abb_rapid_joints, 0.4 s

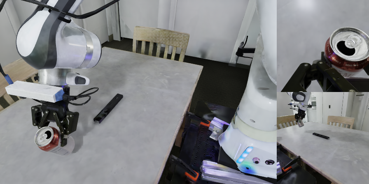R joints 8 23 14 -122 37 143 71, 518 282 125, -10 46 -88, 99 14 -3, 64. Camera 144 493 558, 34 -73 -59, -90 -43 0
MoveAbsJ [7.7,23.2,13.9,-121.7,36.8,142.8,70.8], vmax, fine, tool0;
g_MoveTo 64.5;

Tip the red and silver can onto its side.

MoveAbsJ [21.5,26.2,-0.1,-115.0,8.1,141.9,96.7], vmax, fine, tool0;
g_MoveTo 64.0;
